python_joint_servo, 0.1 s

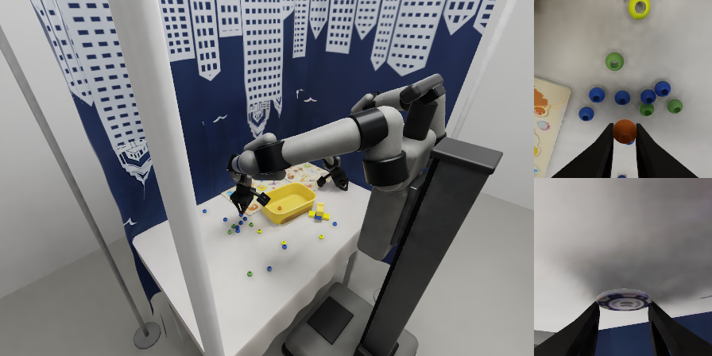R joints -71 27 -112 -71 72 65 -13, 289 -312 14, -35 -37 -86, 72 -69 0, 39. L joints -67 43 -81 -75 -37 -35 -51, 457 219 79, 5 8 -100, -35 94 5, 18. Camera -187 735 772, 59 -60 -55, -72 -70 0
right.servo_j([-1.244, 0.475, -1.953, -1.233, 1.264, 1.140, -0.222])
right.gripper.move(0.039)
left.servo_j([-1.175, 0.745, -1.419, -1.303, -0.651, -0.606, -0.896])
left.gripper.move(0.018)

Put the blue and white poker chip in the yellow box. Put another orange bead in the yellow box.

right.gripper.move(0.030)
left.servo_j([-1.210, 0.747, -1.442, -1.366, -0.602, -0.580, -0.950])
left.gripper.move(0.004)
